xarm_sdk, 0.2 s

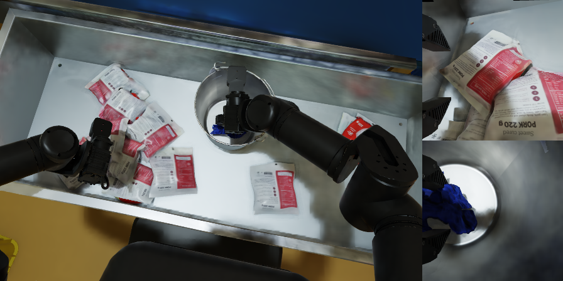R 460 -13 66, 20 3 -98, 15 -99 0, 59. L 200 406 80, -23 52 -82, -3 -85 -53, 70. Camera 159 3 991, 24 5 -97, 19 -98 0
right.set_servo_cartesian([460.2, -13.3, 65.8, -180.0, -11.8, 8.5])
right.set_gripper_position(462)
left.set_servo_cartesian([200.1, 406.4, 80.2, -147.2, 12.1, 5.6])
left.set_gripper_position(552)

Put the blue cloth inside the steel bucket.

right.set_servo_cartesian([460.2, -13.2, 65.9, -180.0, -11.8, 8.5])
right.set_gripper_position(402)
left.set_servo_cartesian([198.3, 407.4, 67.2, -148.2, 12.1, 5.4])
left.set_gripper_position(558)
